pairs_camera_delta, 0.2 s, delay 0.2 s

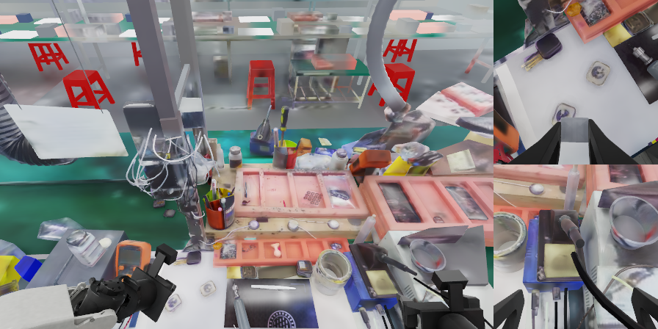R 380 289 528, 9 -7 99, 99 -10 -10, 89. L -194 303 603, 26 30 92, 87 34 -36, 23. Base. Camera 789, 0 -74 -67

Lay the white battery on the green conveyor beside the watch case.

R: rotation rx=+0.0 ry=+0.1 rz=+0.1 | L: position x=-43 y=-8 z=-5 rotation rx=+0.9 ry=-4.3 rz=-4.6 grip=-11 | base forward=+0 left=+0 turn_left=+0.0
